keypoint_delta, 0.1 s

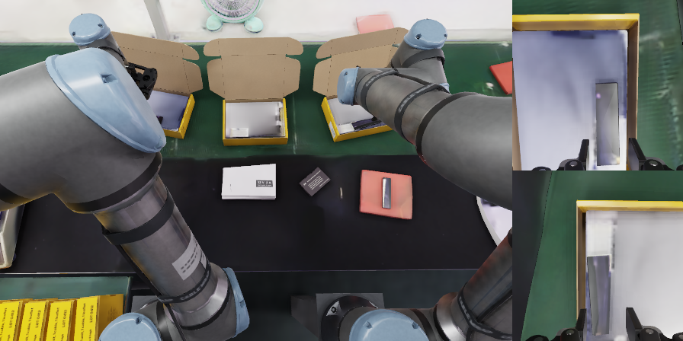R 361 810 488, 0 100 0, -25 0 97, 38. L -348 810 500, 0 100 0, -20 0 -98, 38. Camera 903, 1 94 35, 100 -1 0

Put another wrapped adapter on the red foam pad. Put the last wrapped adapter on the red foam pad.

R497536498500499506501499497 L504537502501499503499499494
